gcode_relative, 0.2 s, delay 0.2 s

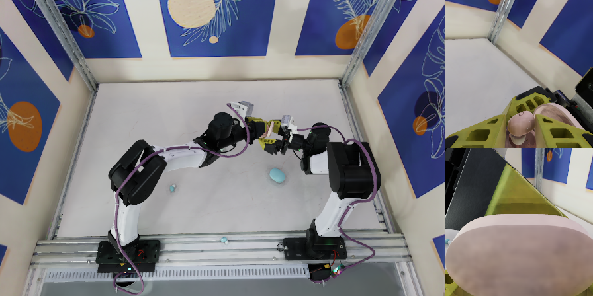R 357 -152 165, 34 94 0, 94 -34 0, 58. L 378 -147 200, 50 -85 -15, -72 -50 48, 19. Camera -179 -9 961, 52 0 -86, -2 -100 -1

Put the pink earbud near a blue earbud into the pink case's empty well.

T1 G91 G1 X0.0 Y0.0 Z0.0 A0.0 B0.0 C0.0 S17.7
T2 G91 G1 X-0.2 Y1.0 Z0.0 A0.0 B0.0 C0.0 S15.1
